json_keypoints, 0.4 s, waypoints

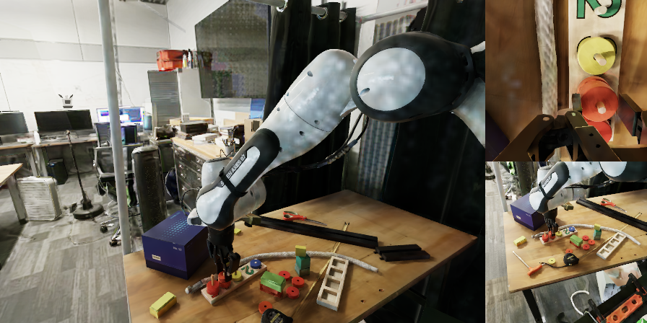R 636 84 49, -2 0 -100, -100 8 2, 35. Camera 136 456 551, 71 -65 -26, -68 -73 -3
{"arm": {"points": [639.1, 84.5, 168.6, 663.7, 81.8, 48.0, 608.6, 86.1, 49.3]}}

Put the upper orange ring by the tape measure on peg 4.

{"arm": {"points": [638.3, 85.1, 169.9, 673.6, 81.6, 49.0, 597.1, 87.5, 50.9]}}
